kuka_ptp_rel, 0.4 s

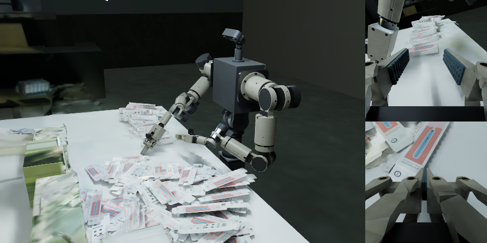R joints 146 -111 11 47 14 -61 -116, 560 -56 26, 65 17 -74, 24 -97 -1, 0. L joints -91 -85 143 -113 -43 41 52, 345 2 119, 17 -96 -24, -96 -11 -25, 53. Camera 944 1677 861, -32 -88 -34, -94 34 0

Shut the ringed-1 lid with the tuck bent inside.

R: PTP_REL {A1 1.95, A2 1.65, A3 1.19, A4 4.98, A5 1.57, A6 -4.13, A7 -0.87}
L: GRIP(53.7)
